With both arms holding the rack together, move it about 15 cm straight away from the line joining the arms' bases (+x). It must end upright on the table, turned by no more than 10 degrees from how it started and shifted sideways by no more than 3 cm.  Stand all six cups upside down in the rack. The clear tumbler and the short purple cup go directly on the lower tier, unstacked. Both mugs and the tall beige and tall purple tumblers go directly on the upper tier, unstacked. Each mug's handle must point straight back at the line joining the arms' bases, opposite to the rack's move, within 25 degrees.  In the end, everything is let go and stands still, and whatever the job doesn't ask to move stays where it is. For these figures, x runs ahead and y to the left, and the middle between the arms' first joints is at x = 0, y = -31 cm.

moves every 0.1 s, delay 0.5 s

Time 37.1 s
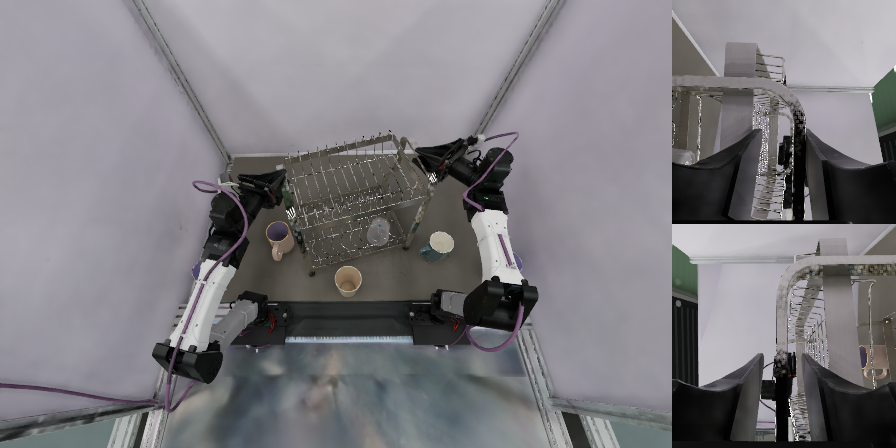C561 R550641382431500573501600500036 L458644368536504593501400504040

L499495498
L499499499
hold
hold
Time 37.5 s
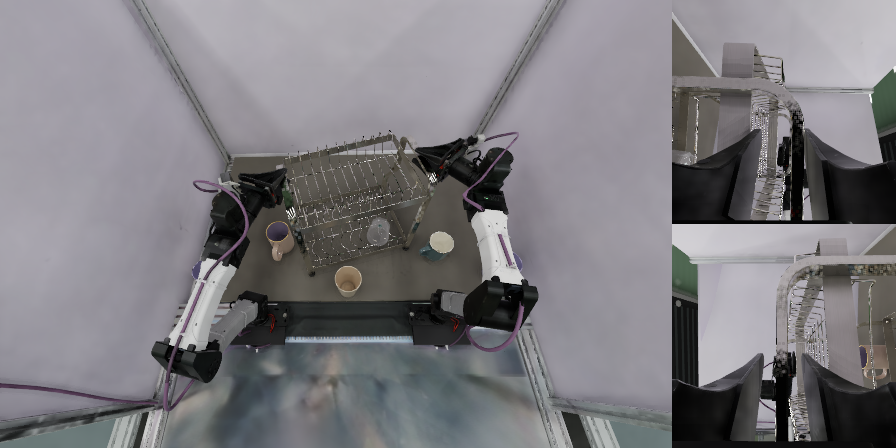C561 R550641382431500573501600500036 L458644368535504594501400504040

R500500500500500500463 L499500499500500499461
R500500500500500501463 L499500499500500499461
R500500500500500500477 L499500499500500500475
R500500500500500501491 L500505500498500500492
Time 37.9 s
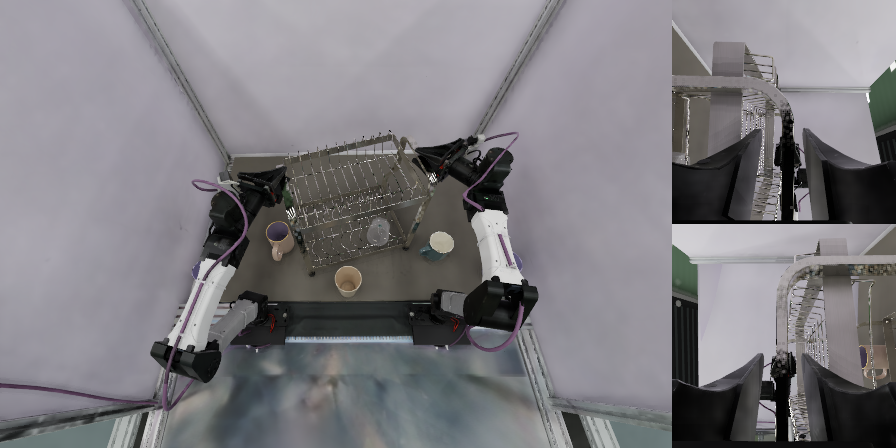C561 R550641382431500573501600500036 L458641368535502594500400502040

R500500500500500501491 L500505500498500500492
R500500500500500501491 L500505500498500500492
L499505500
L500505500
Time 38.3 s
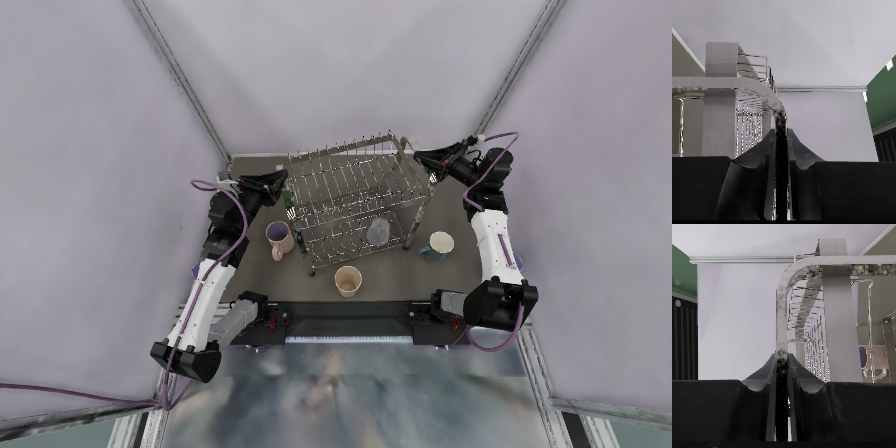C561 R550641381431500573501600500009 L458640368535500594500400501010

L500505500
L501505499
R500497501498500500491 L500501500498501500492
R500494502 L501498500497501500492
R500487507 L502490504499502500492
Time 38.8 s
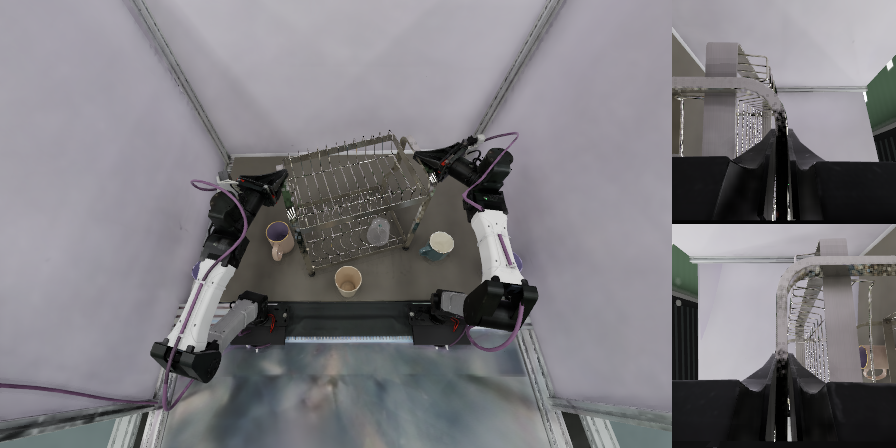C561 R550641382431500573501600501009 L458640368535501594500400501010

R500481511499501500491 L504481508500503500492
R500477521 L504476518503503499491
R501475528502501501491 L503471525505503499491
R500476537503502501491 L502472534507503499491
